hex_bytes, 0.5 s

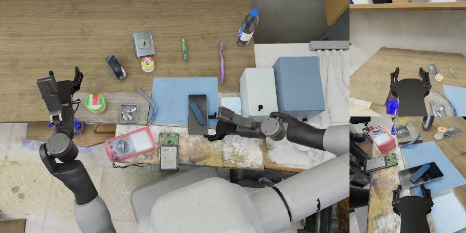R 130 1126 268, -74 64 20, 27 1 96, 70. L -342 873 381, -17 25 96, 99 1 17, 72. Camera 1142, 0 96 26, 100 0 0

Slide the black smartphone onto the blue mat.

8098177FE80D7F07E801A800800800800800800000
